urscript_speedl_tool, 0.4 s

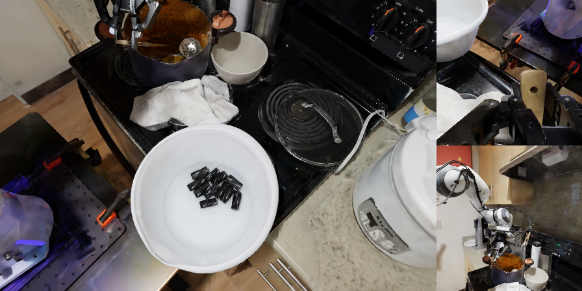R -193 439 462, -12 63 -76, -99 -3 13, 27. Camera 660, 0 89 45, 100 0 0

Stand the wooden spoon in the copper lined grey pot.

speedl(in_tool([0.000, 0.001, 0.000, -0.01, -0.02, 0.01]), a=5)
rq_move(254)
